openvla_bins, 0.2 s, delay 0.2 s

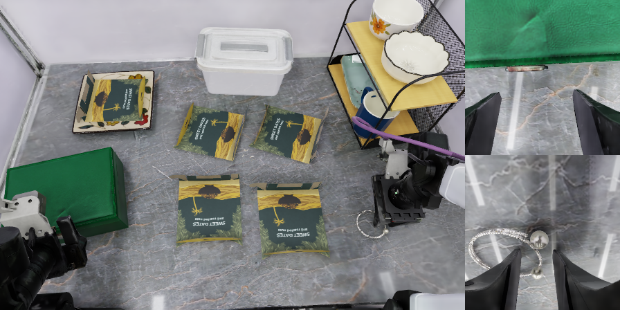R 344 147 709, -1 34 94, 100 0 1, 32. L -336 177 619, -16 -32 93, 97 -20 10, 66. Camera 707, -1 -49 -87

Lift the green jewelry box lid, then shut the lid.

128 128 128 128 128 128 97 128 128 128 128 128 128 199
